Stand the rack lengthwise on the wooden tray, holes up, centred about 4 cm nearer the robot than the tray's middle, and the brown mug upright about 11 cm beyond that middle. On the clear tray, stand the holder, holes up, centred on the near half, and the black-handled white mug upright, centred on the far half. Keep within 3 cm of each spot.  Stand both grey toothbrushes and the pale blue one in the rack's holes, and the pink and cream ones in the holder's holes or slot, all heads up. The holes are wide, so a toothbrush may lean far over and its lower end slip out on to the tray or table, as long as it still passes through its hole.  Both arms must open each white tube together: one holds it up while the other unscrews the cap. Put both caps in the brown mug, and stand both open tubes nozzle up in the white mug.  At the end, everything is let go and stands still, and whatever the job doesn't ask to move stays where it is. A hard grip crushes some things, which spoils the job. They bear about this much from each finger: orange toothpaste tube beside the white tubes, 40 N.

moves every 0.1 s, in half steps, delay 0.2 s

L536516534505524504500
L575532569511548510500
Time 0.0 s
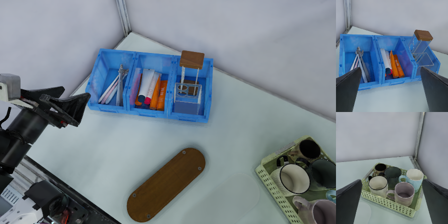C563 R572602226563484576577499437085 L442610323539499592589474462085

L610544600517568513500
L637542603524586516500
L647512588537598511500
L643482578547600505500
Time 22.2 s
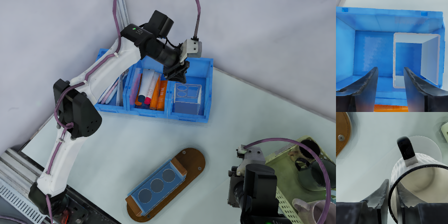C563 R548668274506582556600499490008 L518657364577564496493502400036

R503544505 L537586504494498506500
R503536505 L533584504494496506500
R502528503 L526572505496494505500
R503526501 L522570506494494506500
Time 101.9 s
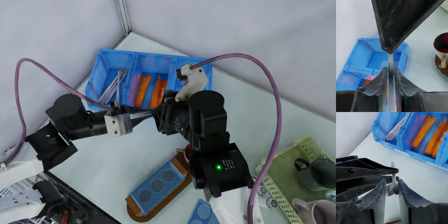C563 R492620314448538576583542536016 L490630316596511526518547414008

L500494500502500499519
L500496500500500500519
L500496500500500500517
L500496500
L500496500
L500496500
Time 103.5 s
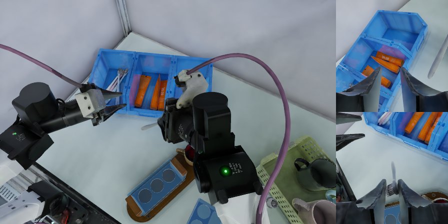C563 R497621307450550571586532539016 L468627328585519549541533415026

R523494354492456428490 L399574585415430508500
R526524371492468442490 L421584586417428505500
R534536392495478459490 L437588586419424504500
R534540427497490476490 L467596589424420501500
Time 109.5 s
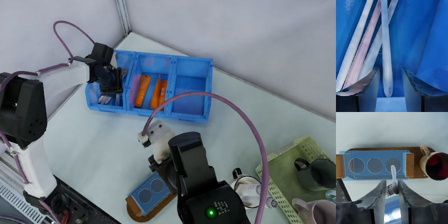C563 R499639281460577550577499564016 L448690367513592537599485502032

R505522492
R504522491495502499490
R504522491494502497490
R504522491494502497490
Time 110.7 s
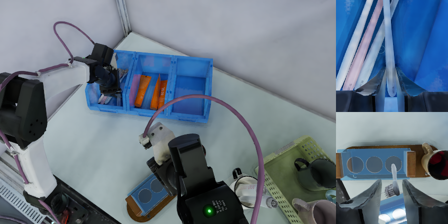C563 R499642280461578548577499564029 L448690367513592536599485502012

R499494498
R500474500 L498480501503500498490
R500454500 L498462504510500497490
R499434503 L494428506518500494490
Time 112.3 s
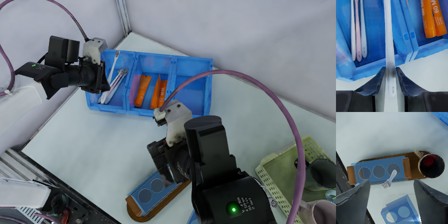C563 R501625286457571555585510552061 L449653351540573555588487454012

R487456549518514538500 L593426450587582482490
R488448551521514539500 L594424447587582479490
R488442551522514538500 L595422444589582478490
R490440550522514538500 L593420441589582478490
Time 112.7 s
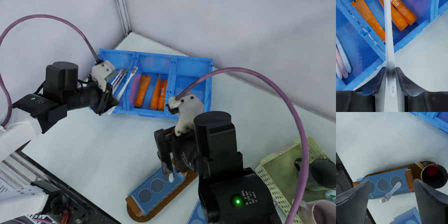C563 R501625292453564561587521544061 L460652339563557553564499423012

R489438548524512537500 L593420436588582476490
R487440549523512535500 L587422435582572477490
R486444548524510532500 L579426433573564478490
R481452551522508529500 L557430455556544481490
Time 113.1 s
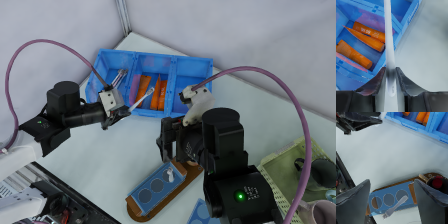C563 R500623298451554569587532537061 L472650328584538539533521408012

R478462553520506523500 L533434478543528482490
R472478558516502516500 L517440497531514486490
R466492561513500511500 L510450501523510489490
R463496563511500507500 L509456499520508491490
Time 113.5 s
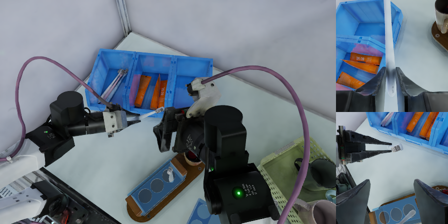C563 R499619304450544574585540534061 L479647321592527527516537408012

R460484563515498505500 L508458498519508489490
R466468545519498505500 L506462499516506491490
R479458531519498505500 L504472500512504493490
R491456519518500503500 L503488501
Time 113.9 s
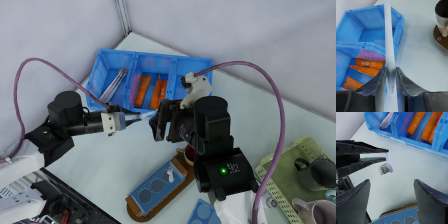C563 R495626311449545573584543532061 L480644321594523526515542410012

R494456517516500504500
R494458517516500504500
R494458517516500504500 L498504501
R495462515515500503500 L498504501
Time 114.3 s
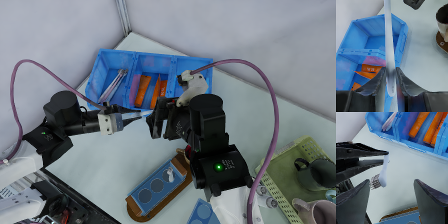C563 R494625312449544573584543533061 L481640320595519526514546412012

R496474509510500501500 L498504501
R498488504 L498504501
L498504501
R499504498 L498504501
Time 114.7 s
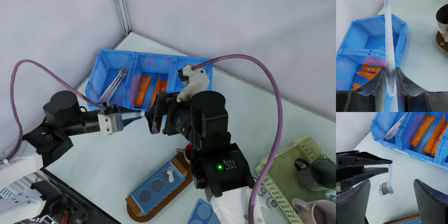C563 R493620314448538576583542535061 L481640320595519526514546412012

R499504498 L498504501
R499504498 L498504501
R501504497
R502504499
R502504499
R502504499
R502504499
R502504499
R502504499
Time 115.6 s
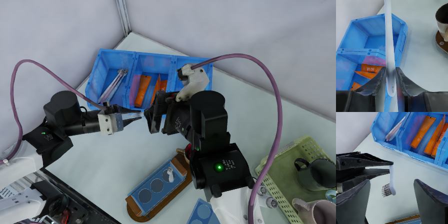C563 R493620314448538577583542536061 L481641320595520526514545412012

R502504499
R502504499
R502504499
hold
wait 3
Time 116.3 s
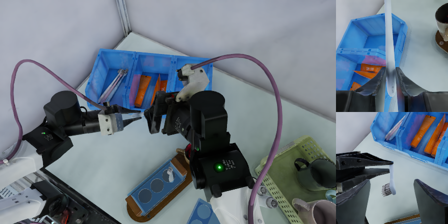C563 R493620314448538576583542536061 L481641320595520525514545412012

R500500500500500500460
R500500500500500500460
R500500500500500500460
R500500500500500500477
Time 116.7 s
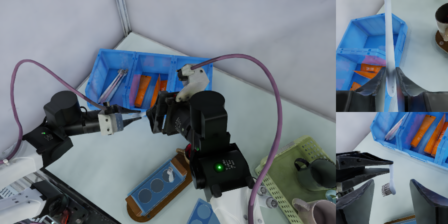C563 R493620314448538576583542536037 L481641320595520526514545412012

R500500500500500500481
R498502501500500500484
R500502500500500500484
R500502500500500500484
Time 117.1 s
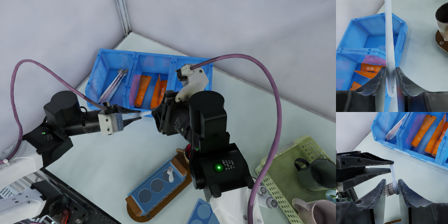C563 R493620314448538576583542536016 L481641320595520526514545412012

L501500502500500500515
L501500502500500500515
L501500502500500500514
hold
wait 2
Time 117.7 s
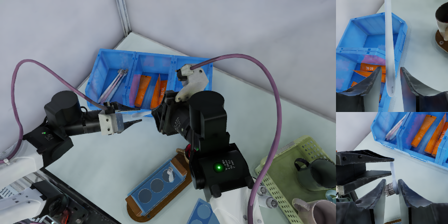C563 R493620314448538576583542536016 L481641320595520526514545412026

hold
L476492495
L452486489
R510482473499496491490 L429484514490490503500
R520464447500490484490 L419486536482482506500
R494454406498478464490 L422500573468470512500
R461436374500468449490 L424504600458462515500
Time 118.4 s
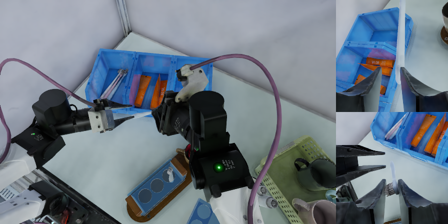C563 R493621313448540575584541536016 L473638323593520532520545413026

R429422351504460435490 L422506616452456517492
R404436333501452427490 L417510623447450517492
R442474342496460430490 L417518623446446518494
R491510362489472434490 L420524621445442516500
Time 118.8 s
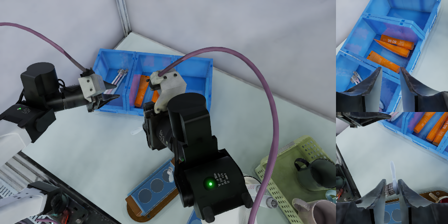C563 R484614300447552567584523549016 L461636342583532546536533413022

R551552393486488448490 L438546615445438514500
R594552415489498462490 L450560613445432514500
R606538424497500479490 L473584608449428512500
R607516433504500491490 L489596608453424511500
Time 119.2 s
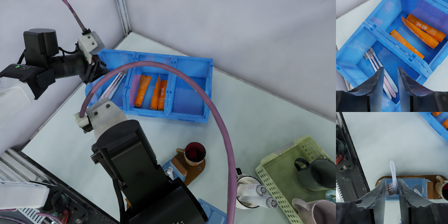C563 R475615280452568556577503564016 L451639364566549557557517420019

R575510458511500498490 L503606589459430510500
R542518480511498503490 L510606573467436508500
R510512497510496506490 L502600550475448505500
R498504504508496505490 L495596535483458503500
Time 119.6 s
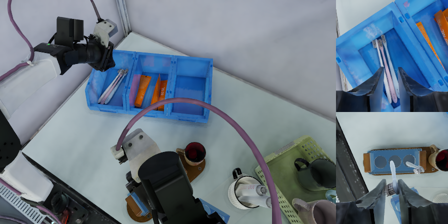C563 R491622270459573554579498562016 L450655381542567561580505440019

R494488506509496507490 L495580524489470502500
R496480505509496507490 L502566520494480501500
R497484499506498506490 L506558510494488501500
R499486498505498504490 L508556502492494502500
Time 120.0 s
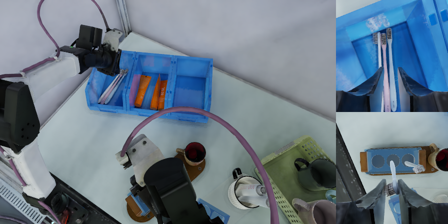C563 R492625270459573555578497562016 L448672386527576559590502455019

R500488496503498505490 L509536499494496501500
R501488495 L509518499
R502492496 L510502501
R501496497 L510496501
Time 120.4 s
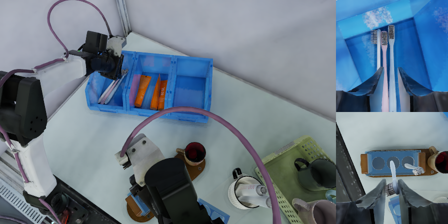C563 R491624270457571556578497563016 L448681386524579556591502459019

L510496501
R500504500 L510496501
R500504500 L506496503
L502496503
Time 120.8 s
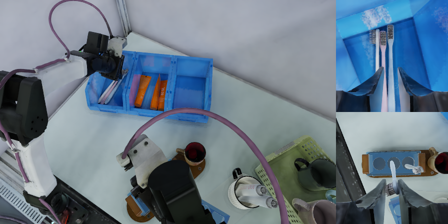C563 R492623270456570556577497563016 L448681386524579556591501459019

hold
L499496503
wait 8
R503508505498500497490 L499510498498500501500
R503512510495500496490 L498522497497500502500
R502526515492500495490 L499532494495500503500
R501534518490500494490 L498542492492500502500
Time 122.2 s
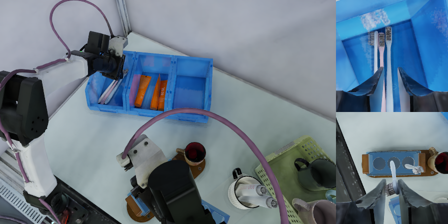C563 R491623270456570556577497563016 L449681386524579557591501459019

R498538520489500493490 L497544490490500503500
R495540519489500493490 L498540489490500503500
R494542517490500494490 L497534490490500503500
R496540514490500494490 L497530490492500502500
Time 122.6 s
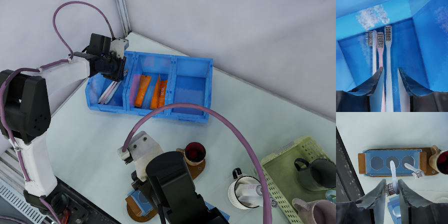C563 R491629272459574552577498563016 L449684386524580555591501459019

R501538506495500499490 L497526490492500502500
R504542500 L496526489492500502500
R507542496 L497522490494500501500
R507530496 L497518490
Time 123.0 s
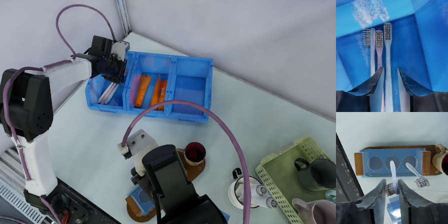C563 R491636273461578548577499563016 L449687385523582553591501459019

R504508500 L498516492
R506508499 L498514492
R506508499 L498514492
R506508499 L498514492
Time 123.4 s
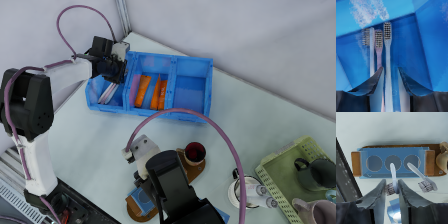C563 R491640273460578549577500564016 L449688385523582553591501459019

R508508498 L498514492
R508508498 L498514492
R507508496 L498514492
R507508496 L498514492
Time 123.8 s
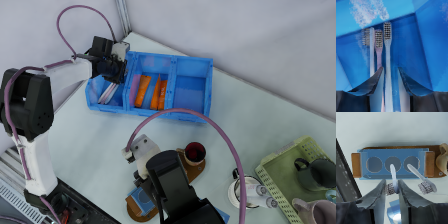C563 R491640273459577549577500564016 L449688385523582553591501459019

R507508496 L498512492
R507508496 L498512492
R507508496 L498512492
R504508495 L499502494
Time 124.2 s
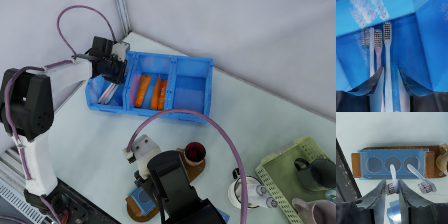C563 R491640273459577549577500564016 L449689385523582552591501459019

R504508495 L499502494
R504508495 L499502494
R504508495 L499502494
R504508495 L499502494
R504508495 L499502494
R504508495 L499502494
R504508495 L499502494
R504508495496500498514 L499502494498500501482
R504508495496500498514 L499502494498500501482
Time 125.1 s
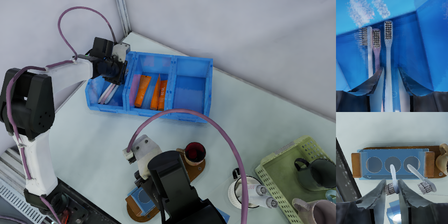C563 R491640273459577549577500564016 L449690385523582552591501459019

R504508495496502498513 L497502495499500503490
R496494505 L497502495499500503492
R489484513506502503500 L497502495499500503492
R489482513506500503500 L497502495499500503492
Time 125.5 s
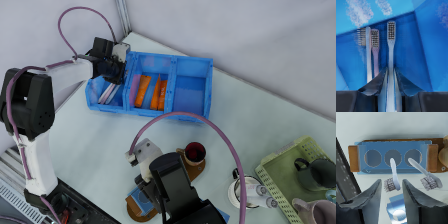C563 R493644271461580546577501564029 L449690385523582552591500459009

R489482513506500503500 L497502495
R488460512508500505500 L496484489503500501492
R490442511508500505500 L494464482506500499492
R494430506 L494430482514500496492
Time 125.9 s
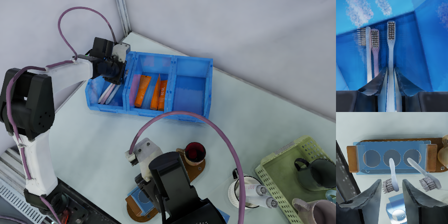C563 R493643272462580546577500564029 L449690385523582552591500459009

R499434498 L496396489520500495492
R503450498495502503500 L499356503530500492492
R506460499493504504500 L504322514538502489492
R509470507494508510500 L505302497533510490492
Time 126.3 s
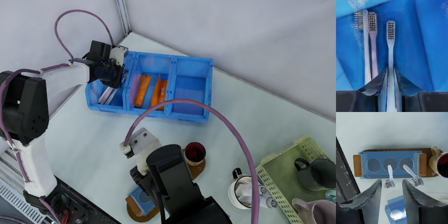C563 R491631275459575551577498564029 L448687380523582552591500459009

R511474515495510515500 L503300473524518493492
R511476523497514523533 L514320445524530490492
R506476529500514528533 L528332430532540488492
R501476537503514533523 L551358410549550481492
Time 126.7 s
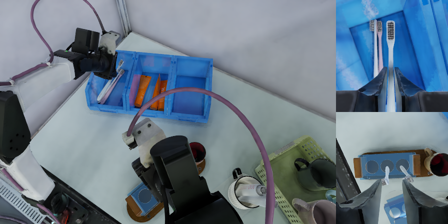C563 R493626277460574553580500560033 L448665378527575560590501457009

R497472546507514535500 L570384394560558476492
R494472550508514537500 L593404390572564472492
R494476550509514539500 L606398403585568466492
R493480551507514540500 L608386411596568462492
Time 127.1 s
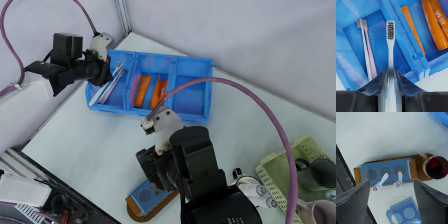C563 R497623283457569558584508553061 L452652361544565562581502441009

R493482551507512540500 L609374413603568458492
R494476552509512539500 L609366408604568455492
R495474554511512538500 L608360404605568454492
R495474554511514538500 L604360397604566453492
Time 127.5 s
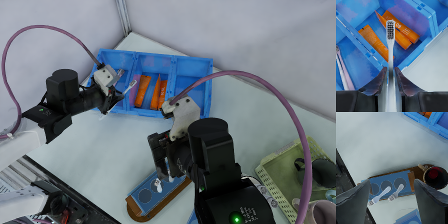C563 R498620290453560565587519546061 L465649342570538560560513421009

R496474553509514539500 L597362389604564453492
R494478552510512536500 L582370394590552456492
R492480553510510536500 L568378402577540462492
R484488551508508530500 L541396436558522468492
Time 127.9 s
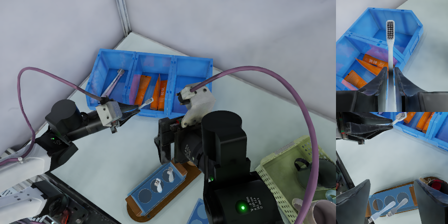C563 R500618298451550572587530539061 L480643325591506541537533413009

R477494551507504524500 L520416467542510477492
R469502550506502518500 L503434494529502483492
R462506550505500513500 L501446502522500487492
R459498552508498509500 L500452500519500489492
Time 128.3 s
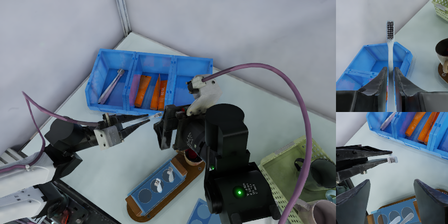C563 R499618305450543575586538534061 L487634315596489528529547417009

R459490552510498508500 L501458502516500491492
R466480536511498507500 L501464502514500492492
R477476520510500506500 L501468502510500494492
R486474508509500507500 L501474502509500495492
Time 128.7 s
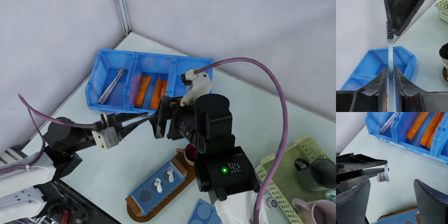C563 R495623313449543575585541534061 L487632315595486527531551419009

R490470506510500506500 L501480502
R490472506510500506500 L502484499
R490472506509500504500 L502488499
R490476503508500505500 L500494500
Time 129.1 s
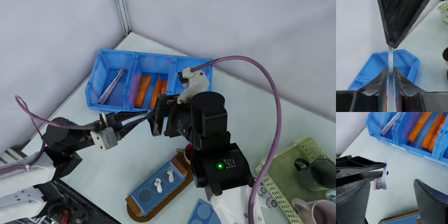C563 R494623314449542575584541534061 L487629315595483527532553421009

R494480501505500504500
R497488499
R502492499
R501494497
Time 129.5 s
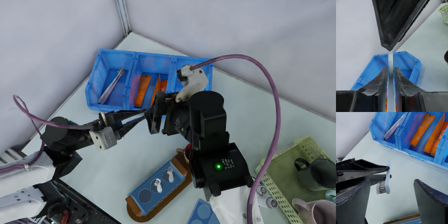C563 R493621315448539576584542535061 L487628315595482526532554422009

R501496497
R501496497
R501496497
R501496497
R501496497
R501496497
R501496497
R502496499
R502496499
R502496499
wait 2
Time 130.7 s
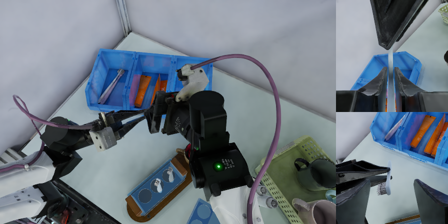C563 R493620315448538576583542535061 L487628315595482526532554422009

hold
R501500497499500498460
R501500497499500498460
R501500497499500498460
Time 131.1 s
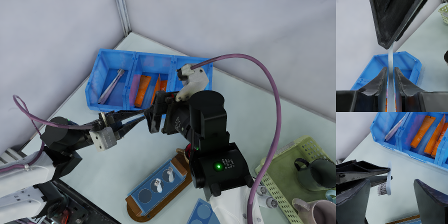C563 R493620315448538576583542536056 L487628315595482526532554422009

R504504500499500498476
R503504498499500498481
R505506501499502498485
R505504501499500498485
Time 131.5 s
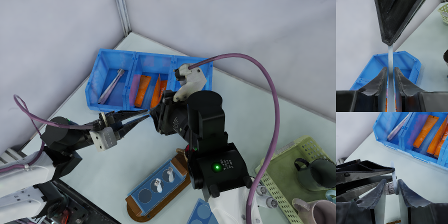C563 R491620314447538576583543537015 L487628315595482526532554422009

R505504501499500498485
R504506500 L500498500499500498518
R504504500 L500498500499500498518
R504504500 L500498500499500498516
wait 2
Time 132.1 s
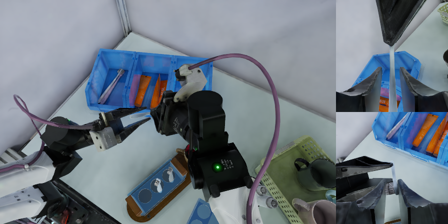C563 R492620314447539575583543536015 L487628315595482526531554422025

R497498502
R497498502
L474506495
R497498502 L447514489498498501500
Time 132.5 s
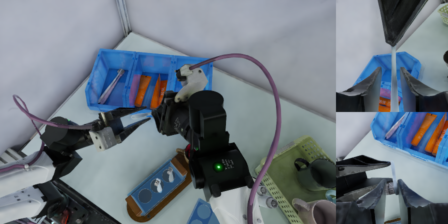C563 R492620314448539576583542536015 L487628315595482526532553422026

R497498502 L421522519484488509500
L408538549469480518500
R505480474500496493490 L409554593447472529500
R513462446501492486490 L410568620431466536500
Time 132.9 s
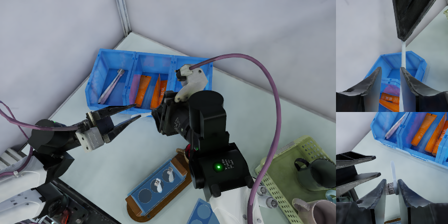C563 R492620314448539576583542536015 L478624317593479530537554425026

R486456406496480465490 L412568631424464536500
R457454379493470448490 L409576630417462537500
R425468361488460433490 L409590625415460536500
R401504343480452419490 L407592622416458538500
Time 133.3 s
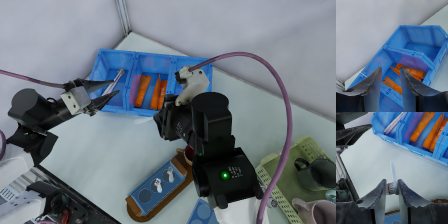C563 R493615308448542574585535539015 L463624338585498553549542423026

R431550348472462421490 L418602618417454537500
R471590364469472423490 L428610614418448539500
R524626384466488439490 L453630606418442539500
R556618398473498453490 L471642601419434540500
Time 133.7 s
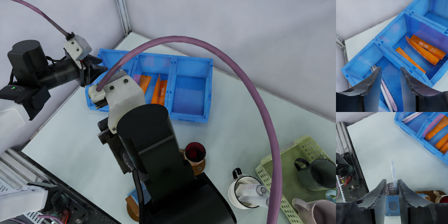C563 R474601286444553564578509561015 L451631362569529566562522425026

R568596402483502471490 L489650583425436537500
R563556405494502485490 L499650566430438534500
R538540438 L491648536443448529500
R513546471 L482642517452456526500
